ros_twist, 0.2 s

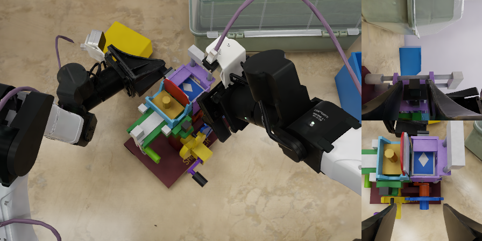R 300 -61 187, 54 57 -62, 71 -70 -2, 69. L 423 59 116, 61 -79 -3, 2 -2 100, 37. Camera 1 1 849, 38 1 -93, 0 -100 -1

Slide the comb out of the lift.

right_twist: {linear: {x: 0.000, y: 0.000, z: 0.000}, angular: {x: 0.00, y: 0.00, z: 0.00}}
right_gripper: {position: 0.070}
left_twist: {linear: {x: 0.001, y: 0.000, z: 0.005}, angular: {x: -0.05, y: 0.01, z: -0.04}}
left_gripper: {position: 0.030}
